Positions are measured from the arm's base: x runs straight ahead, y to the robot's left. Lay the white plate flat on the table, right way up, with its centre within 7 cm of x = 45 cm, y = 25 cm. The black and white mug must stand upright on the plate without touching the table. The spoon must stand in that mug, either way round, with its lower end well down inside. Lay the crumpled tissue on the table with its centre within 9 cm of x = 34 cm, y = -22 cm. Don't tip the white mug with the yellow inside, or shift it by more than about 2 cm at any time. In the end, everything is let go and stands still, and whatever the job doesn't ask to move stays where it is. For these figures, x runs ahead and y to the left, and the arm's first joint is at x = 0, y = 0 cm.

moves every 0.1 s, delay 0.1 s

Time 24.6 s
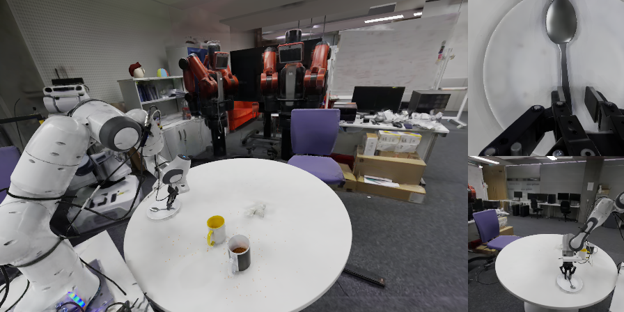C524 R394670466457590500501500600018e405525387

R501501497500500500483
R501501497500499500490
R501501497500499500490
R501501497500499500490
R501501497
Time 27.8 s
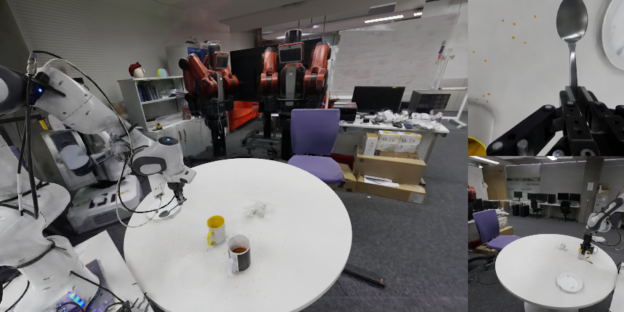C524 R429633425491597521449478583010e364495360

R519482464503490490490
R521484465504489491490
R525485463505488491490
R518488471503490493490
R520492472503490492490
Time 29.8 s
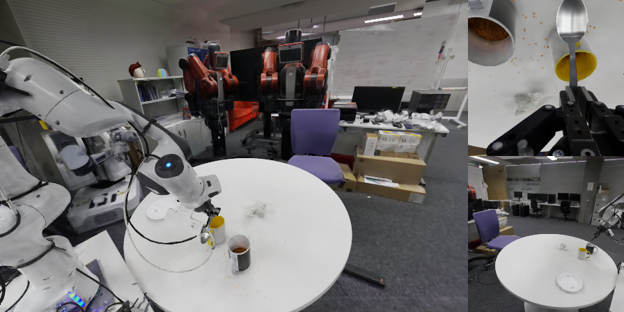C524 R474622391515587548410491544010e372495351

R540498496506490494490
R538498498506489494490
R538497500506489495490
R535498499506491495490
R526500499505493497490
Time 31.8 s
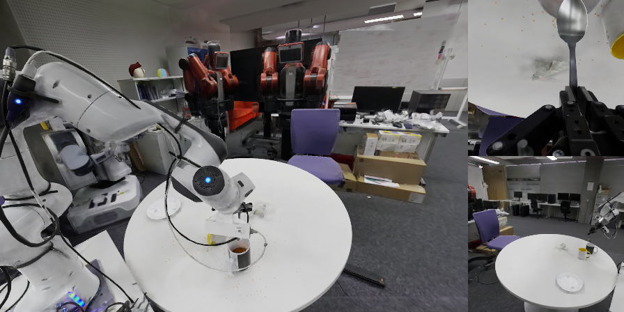C524 R498618390516578561403501525010e390501349

R500502499
hold
hold
hold
hold
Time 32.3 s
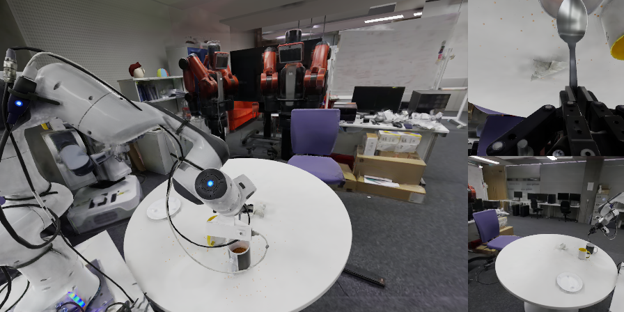C524 R498619390515577562403500523010e391502348

hold
hold
hold
R500511498
R500523497
R499537495
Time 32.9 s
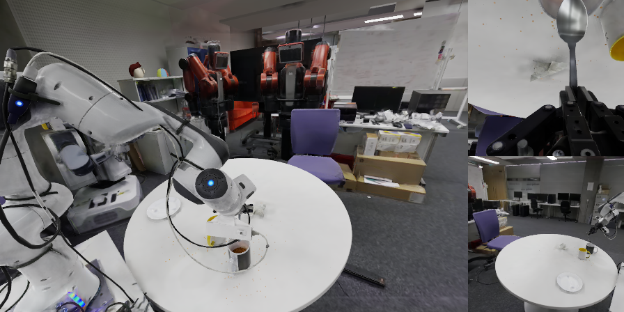C524 R498620389514578561403500523010e393503348

R500547493
R501548493
R502544494
R503534496
R505524497500502497490
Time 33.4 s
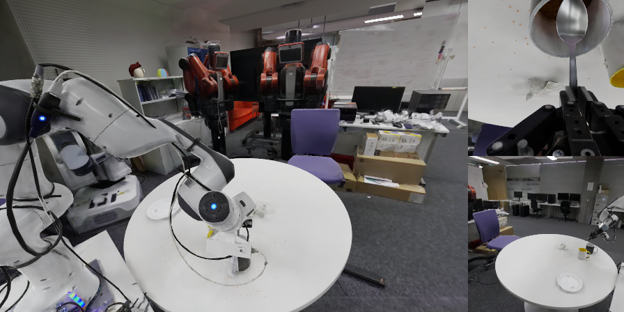C524 R496636387512578561402498522010e400507347

R506515499500502497490
R506510499500502497490
R506505499500502498522
R506503500500502498522
R505502500500502498522
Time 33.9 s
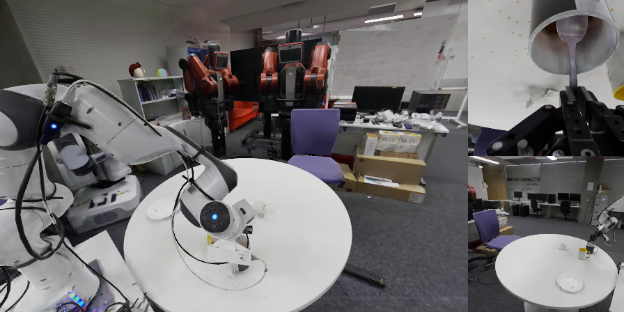C524 R497640386513578562402499522020e403509347

R504502500500502498513
R504503500
R503503500
R503503500
R501503500
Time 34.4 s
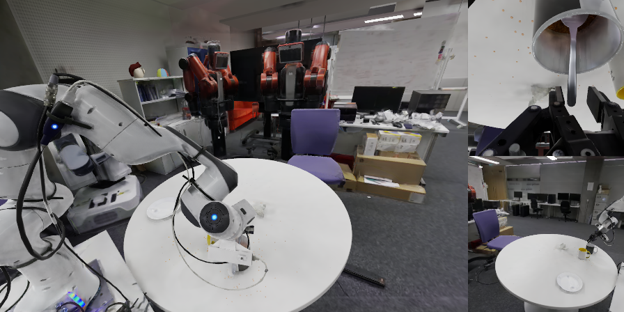C524 R498640386515577562403500524033e403509347

hold
hold
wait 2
R499491496
R498483492499500500500
R499477488495500501500
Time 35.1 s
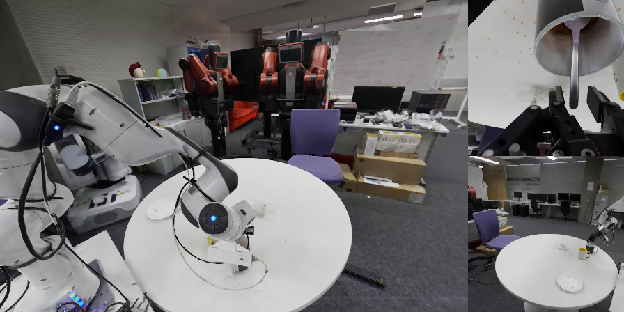C524 R498640386516577561403500524033e403509347

R499473483492500502500
R500477482486500504500
R501484484481500506500
R503492487477501507500
R506498490475501507500
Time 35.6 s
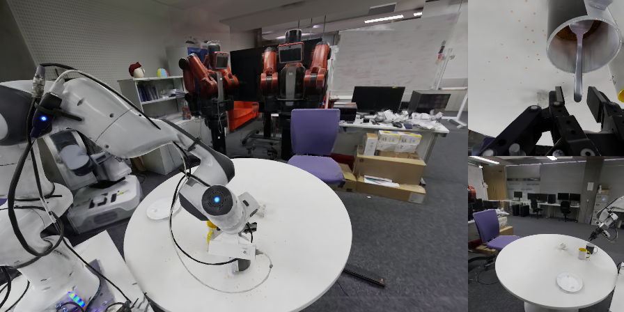C524 R500634380512587548402501522033e400507349

R509502490474502507500
R510504489475502507500
R509505490481503505500
R509507489483503505500
R508507487484502505500
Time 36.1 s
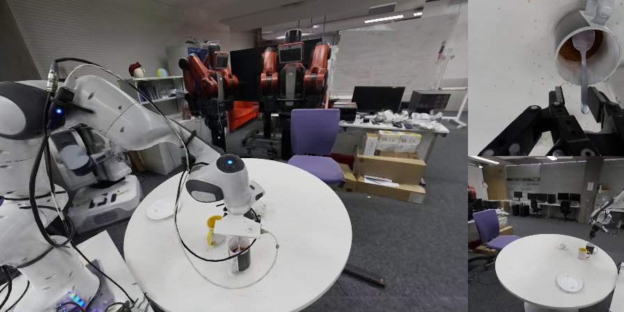C524 R502635379507597523402502522033e400507354

R508507486483502506500
R506505489487502505500
R506504490486502505500
R506504489485502505500
R504503489487503505500
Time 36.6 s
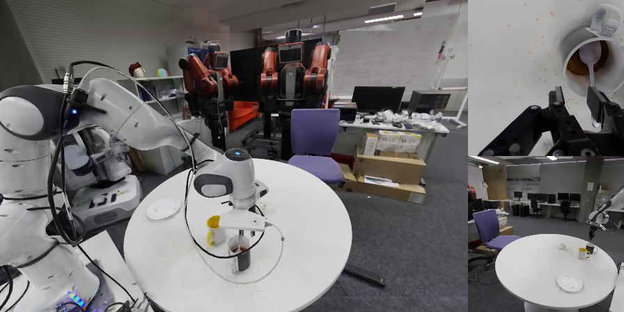C524 R505637377504600508402502521033e402509357

R503502492491503504500
R501501492494503503500
R500500490495502503500
R499499490496502503500
R498498491496502503500
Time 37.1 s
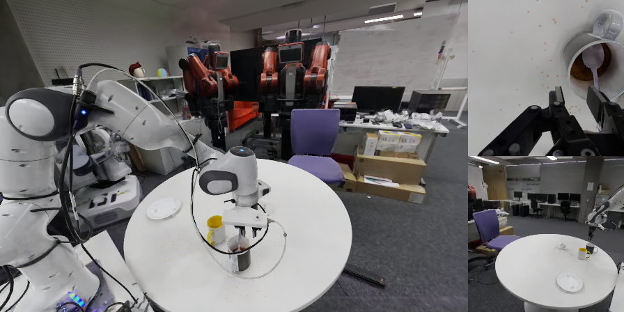C524 R506637376502600503402501522033e404511359

R499499494497502502500
R499500497
hold
hold
hold
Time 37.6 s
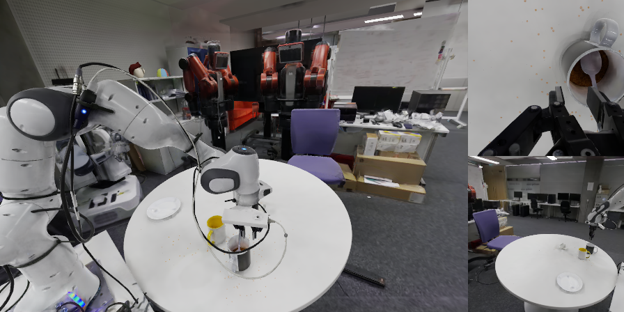C524 R505637375500600500403500524033e404511360

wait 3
R501512499
R501525498
R502536497
R504543496
R505540497
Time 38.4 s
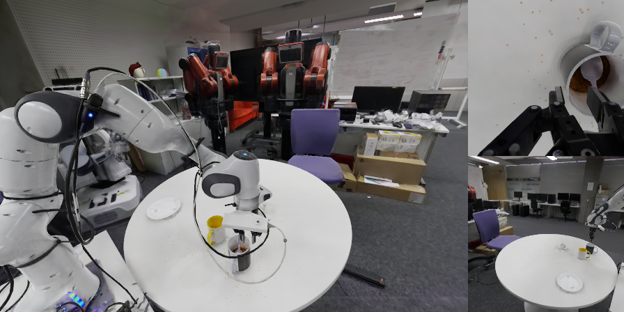C524 R505645373499600499403499524033e407514361

R505534498
R506523500502499498500
R506515502503499498500
R506507503503499498468
R505503503503499498468
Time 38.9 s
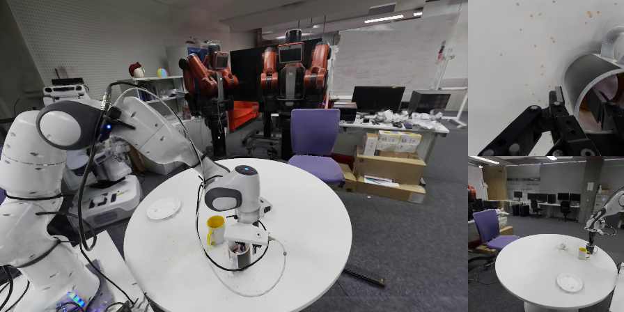C524 R505654372498600497403499524030e412518362

R504501503504500498470
R504501503504500498481
R504501503504500498491
R503502502503499498493
R502502502503499498493
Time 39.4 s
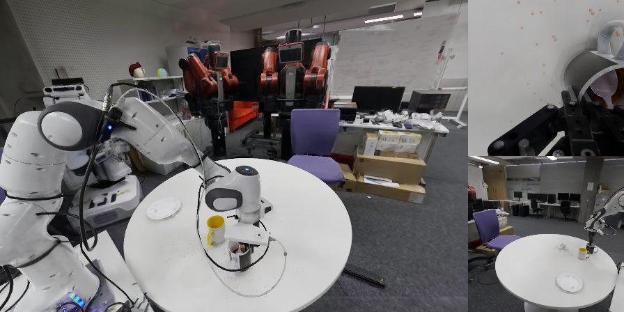C524 R505654373499600498403499524007e412519362

R502502501502499498494
R501502500
R499502499
R498502499
R498502499
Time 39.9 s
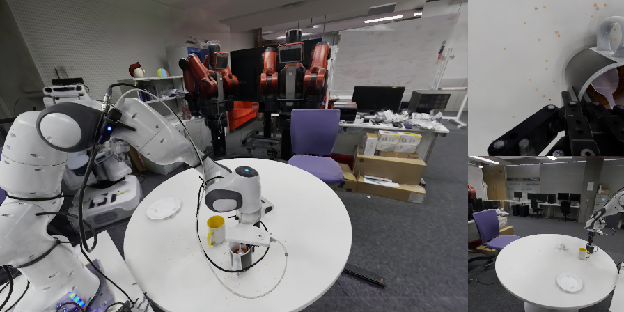C524 R506654373500600500403500523006e412519362

R498495499
R498488499
R498475499
R498462499
R496453499
R494447498
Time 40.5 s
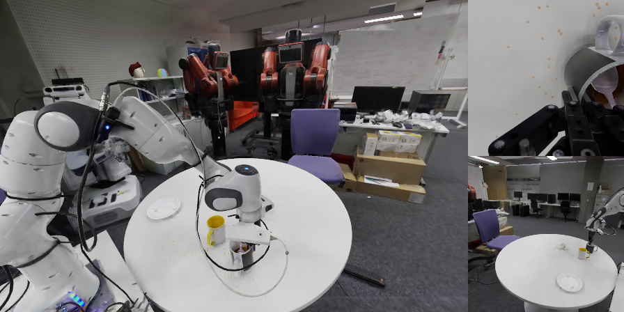C524 R508650374502600501403502523006e411517361

R492455498
R490465497
R489476496498500503495
R489484495498500503495
R489486495497500503495
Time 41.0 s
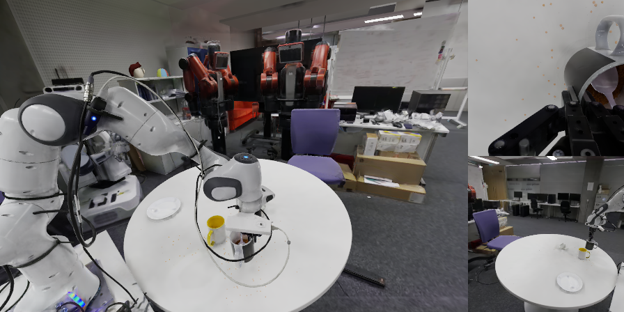C524 R508643374502600502403502524006e407514360

R490486495497500502495
R492485497
R494487499
R495492501
R497497502
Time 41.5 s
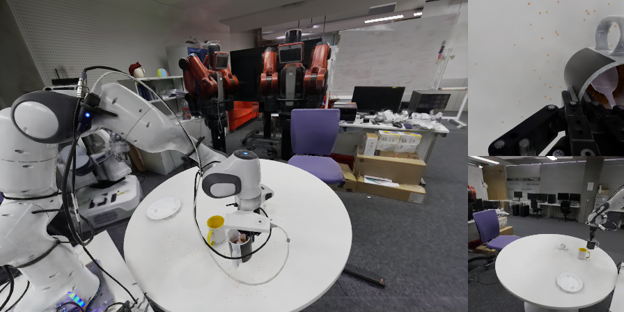C524 R506639373501600500403501523006e406512359

R499502502
R501504501
R502503500
R503503499
R504502499
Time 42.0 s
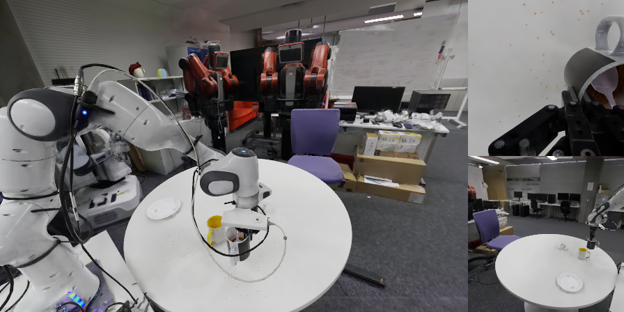C524 R505638373500600500403500524006e404511360

R504502500
R504502500
R504502501
R504502501
R504502501
R504501501
R504501501
R503500501
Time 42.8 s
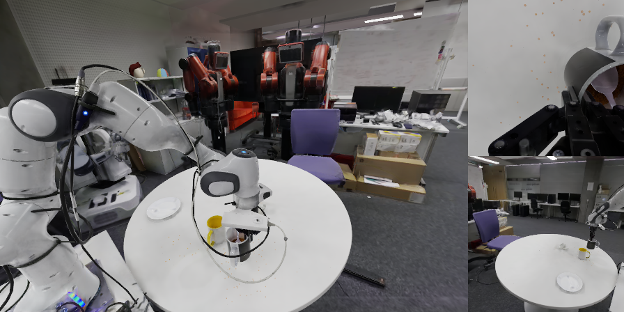C524 R505639373500600500403501524006e405512360

hold
hold
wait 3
R485500497
R472500494
R458500491
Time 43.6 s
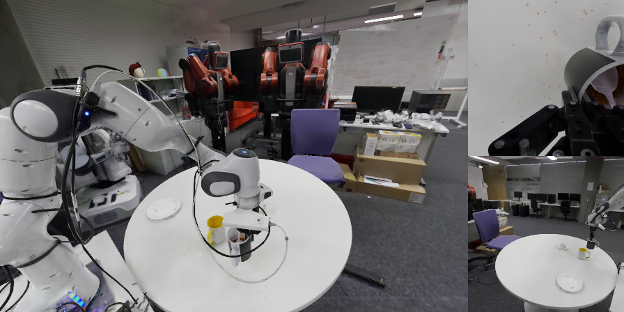C524 R505640373501600499403501524006e404511359

R446497488
R441493488
R438491488
R437490488
R437490488
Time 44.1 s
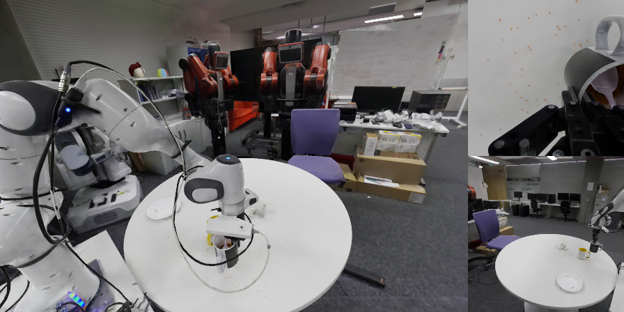C524 R490642369500600499403500523006e397506357

R449490490
R449490491
R448491493
R444492493
R455492495
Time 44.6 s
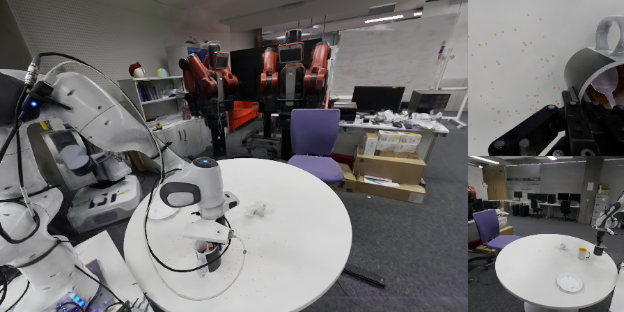C524 R474641366499600499403500523006e386500354

R454491501
R453491506
R450492510
R448492517
R449492523
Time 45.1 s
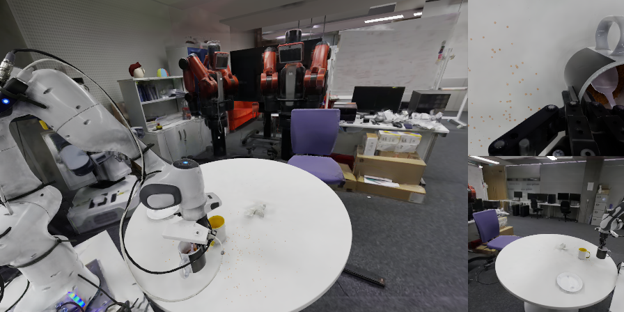C524 R459642368499600499403499523006e377497351

R450491528
R462491522
R463492522
R462492522
R459493526
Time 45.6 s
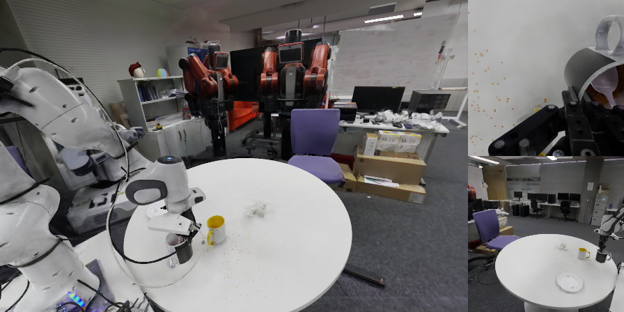C524 R446641377499600499403499523006e369495350

R465493521
R466493523
R466493526
R464494530
R471494524
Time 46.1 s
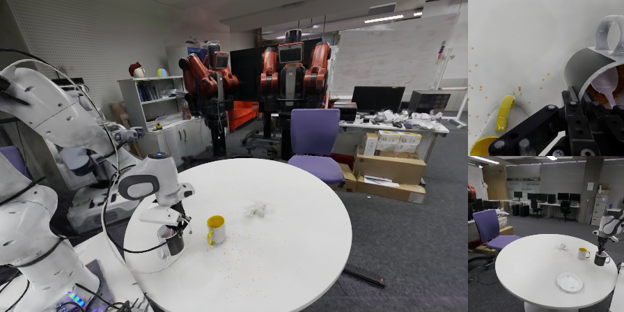C524 R435641388500600498402500522006e363494350

R472494527
R474494531502502499495
R472495537503502499495
R477495529503502499495
R478495532
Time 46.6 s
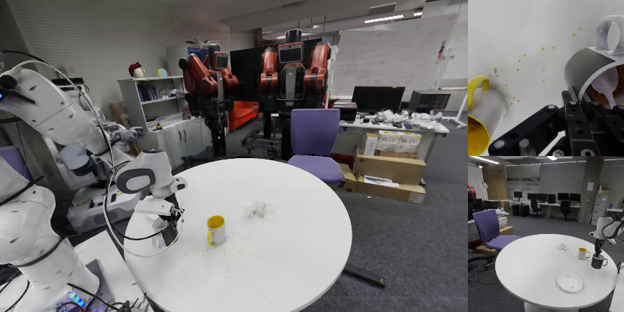C524 R426641400500600499402501521006e361494351

R480496534
R479496540
R483497534
R483498537
R483500539
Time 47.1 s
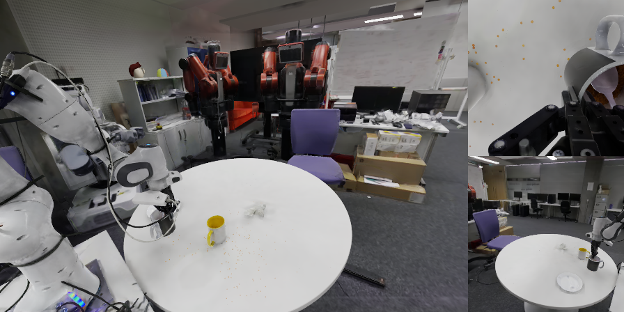C524 R420640411502600500402502521006e360494353

R481500544
R485501536
R484501537
R483501539
R481500543
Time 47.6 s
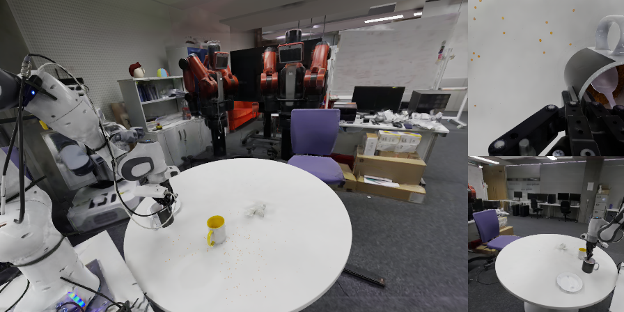C524 R414640425502600501402502522006e362495358

R484500535
R484500536
R484501536
R482500541
R485500533
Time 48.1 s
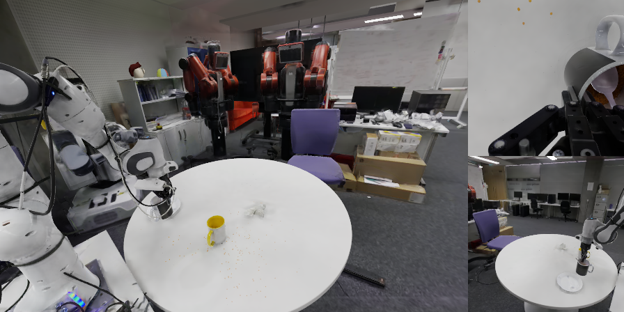C524 R408640440502600502403502522006e365496364

R484501534498501502495
R484502535498501502495
R482502540498501501495
R481507542
R481512542498502501495
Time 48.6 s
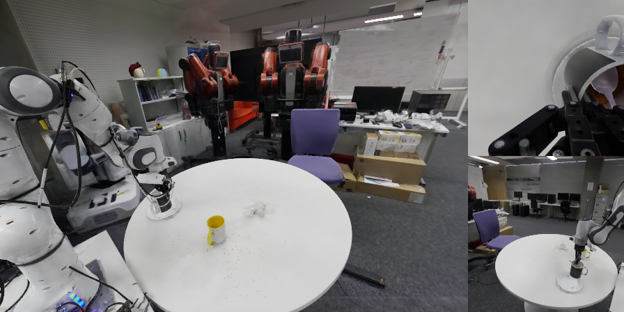C524 R402641454502600502402501522006e369499371

R485518531497502501495
R490522521497502502495
R496523510497501501495
R500523504
R502518502
